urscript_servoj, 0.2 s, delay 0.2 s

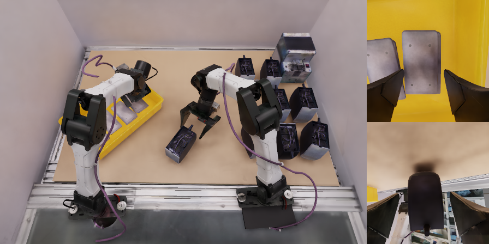R joints 26 125 95 -74 -26 63, 262 -57 62, -41 29 -87, -63 -78 3, 87. L joints -22 123 92 -39 -29 -55, 453 185 34, 45 35 -82, 61 -79 0, 68. Camera -117 -5 842, 47 -2 -88, -6 -100 -1
servoj([0.4582, 2.1819, 1.6654, -1.2903, -0.4543, 1.0980]) # right
rq_move(4) # right
servoj([-0.3908, 2.1525, 1.6108, -0.6758, -0.5126, -0.9545]) # left
rq_move(58) # left

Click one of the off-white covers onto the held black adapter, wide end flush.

servoj([0.4908, 2.1373, 1.6004, -1.2369, -0.4679, 1.1312]) # right
rq_move(29) # right
servoj([-0.3866, 2.1491, 1.5731, -0.6452, -0.5139, -0.9397]) # left
rq_move(56) # left
